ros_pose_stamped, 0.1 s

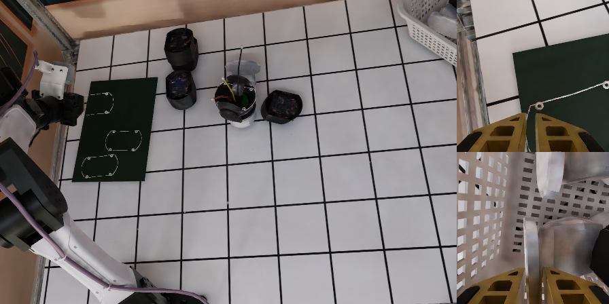R 469 -400 82, 21 11 -97, 82 -56 12, 12. L 441 546 73, 64 -4 -77, -16 -98 -9, 4. Camera -10 -20 877, 36 22 -91, 8 -98 -20
right_pose: {position: {x: 0.4686, y: -0.4000, z: 0.0816}, orientation: {x: 0.875, y: 0.470, z: 0.120, w: 0.002}}
right_gripper: {position: 0.0117}
left_pose: {position: {x: 0.4412, y: 0.5456, z: 0.0731}, orientation: {x: -0.935, y: 0.090, z: -0.341, w: 0.013}}
left_gripper: {position: 0.0038}

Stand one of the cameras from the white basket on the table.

right_pose: {position: {x: 0.4679, y: -0.4002, z: 0.1288}, orientation: {x: 0.872, y: 0.470, z: 0.138, w: 0.017}}
right_gripper: {position: 0.0000}
left_gripper: {position: 0.0000}
